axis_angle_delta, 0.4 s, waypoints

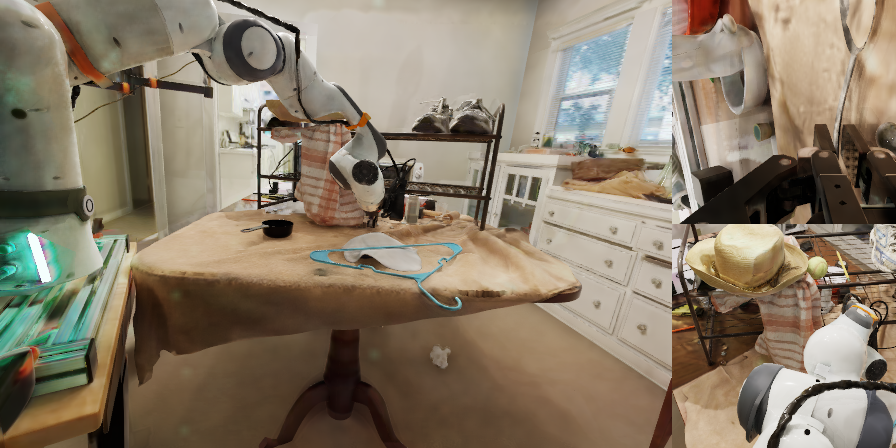R 828 229 30, 61 61 -51, -35 -37 -86, 10. Camera 174 -644 256, 48 85 -24, 88 -48 6

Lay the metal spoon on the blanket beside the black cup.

position: 0.6 0.4 -1.0; rotation: -0.78 -0.22 0.58 0.9; gripper: 0.0
